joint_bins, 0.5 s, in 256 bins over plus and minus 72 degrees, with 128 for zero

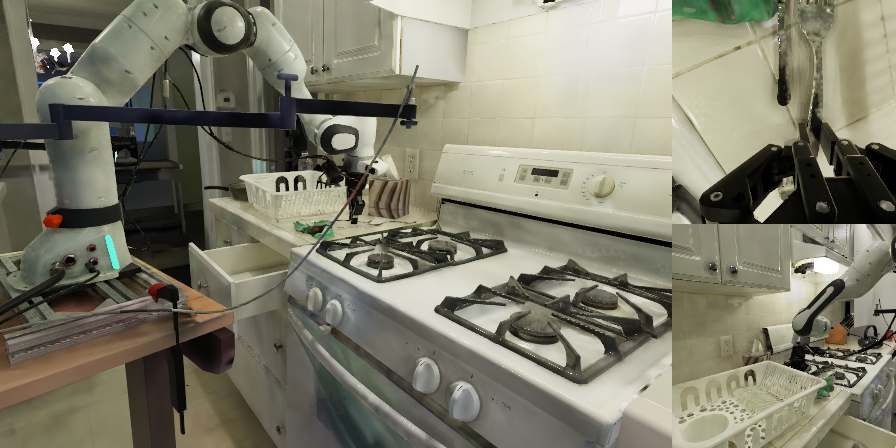R joints -22 43 7 -95 11 142 11, 684 -156 24, 13 18 -98, 57 79 22, 14. Camera -278 -930 323, 73 64 -25, 66 -75 1

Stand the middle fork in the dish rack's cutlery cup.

114 96 146 101 145 133 91 1
